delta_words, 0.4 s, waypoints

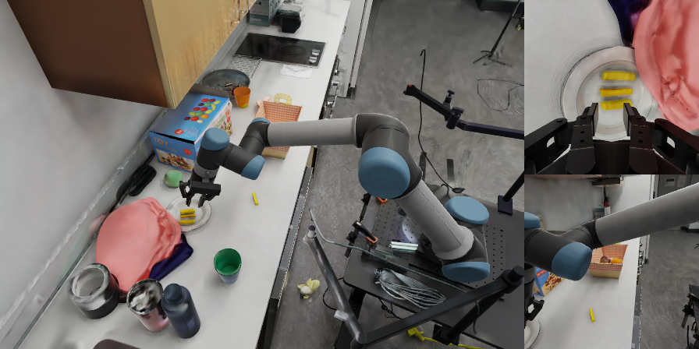R -229 925 730, -34 94 -7, -93 -34 -13, 30. Camera 1188, 0 73 68, 100 0 0

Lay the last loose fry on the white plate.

R right 171 down 3 away 66 tipnear 1 ccw 5 tipright 18
